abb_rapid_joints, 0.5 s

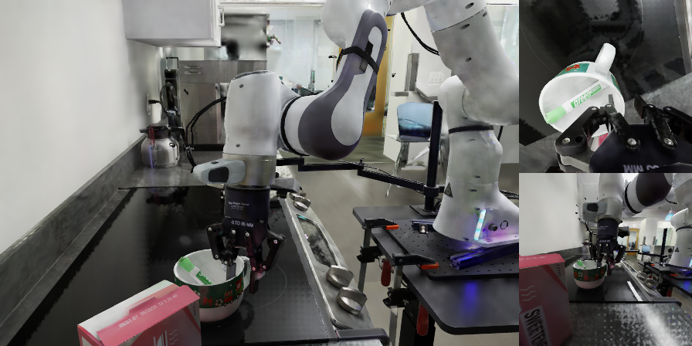R joints 4 29 20 -117 -5 153 -36, 570 279 70, 7 17 -98, -87 49 2, 40. Camera 581 823 424, -7 -96 -29, -100 7 0
MoveAbsJ [4.5,29.3,20.0,-116.7,-4.7,152.6,-36.0], vmax, fine, tool0;
g_MoveTo 40.5;

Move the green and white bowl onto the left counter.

MoveAbsJ [5.7,30.3,18.9,-115.6,-6.7,152.6,-33.8], vmax, fine, tool0;
g_MoveTo 0.1;
